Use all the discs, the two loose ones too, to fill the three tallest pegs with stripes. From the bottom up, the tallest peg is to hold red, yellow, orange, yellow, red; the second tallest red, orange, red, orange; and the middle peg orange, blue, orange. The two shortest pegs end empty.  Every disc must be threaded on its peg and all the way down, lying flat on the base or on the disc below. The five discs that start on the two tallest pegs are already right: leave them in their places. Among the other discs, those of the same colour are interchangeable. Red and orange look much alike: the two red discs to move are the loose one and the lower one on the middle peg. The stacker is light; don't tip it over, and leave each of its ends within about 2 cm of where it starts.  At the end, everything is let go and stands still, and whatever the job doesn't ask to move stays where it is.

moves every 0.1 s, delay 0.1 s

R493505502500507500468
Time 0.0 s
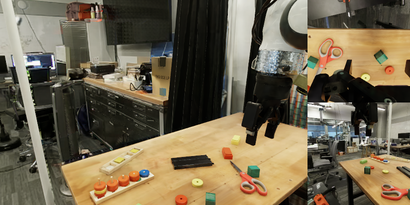C514 R563557369491600499418492443080e636483270

R486509504499515499468
R478513507499521499471
R474516508499525498480
R473518510499527498488
R474519511499528498500
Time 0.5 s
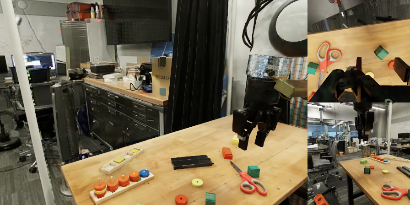C514 R556561371492600500407493463048e632480273

R475518512499528498500
R475517512499528498500
R474516512499528499500
R473515512499528499500
R473513513498528499500
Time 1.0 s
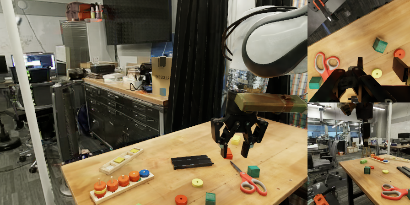C514 R548568373494600502400494496048e622474278

R472513514498528499500
R471513514498528499500
R471514514498528498500
R470514514498528498500
R470514514498529499500
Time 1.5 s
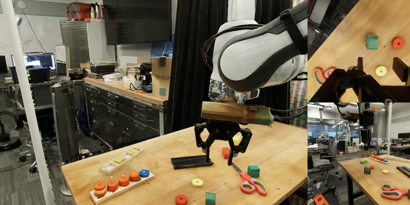C514 R539574376497600502405496530048e612470285

R469514513498529499500
R469514513498528499500
R469514513498528500500
R469515513498528500500
R470517513498528500500
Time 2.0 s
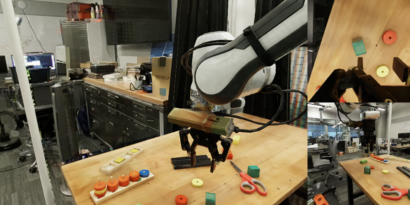C514 R529580379499600502421498561048e602467294

R471518513498528499500
R474520512498522499500
R479521512499516499500
R483520511499510499500
R487515509500507499500
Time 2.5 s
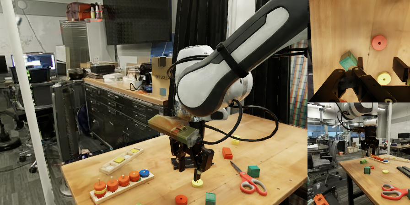C514 R522588381499600500439500579048e595466304

R491512508500504499500
R493510507
R495509507
R496508506
R496508506
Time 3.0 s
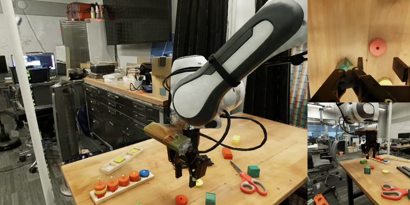C514 R520593382500600499441501580048e592466310

R496508506
R497507505
R498504505
R498502505
R498500505
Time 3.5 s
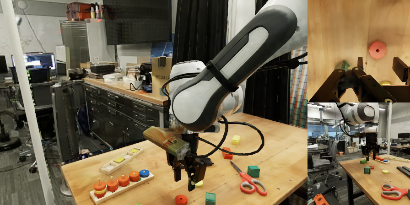C514 R519595382500600498441501581048e591466312

R498499505
R498499505
R498499504
R499499503
R499499502
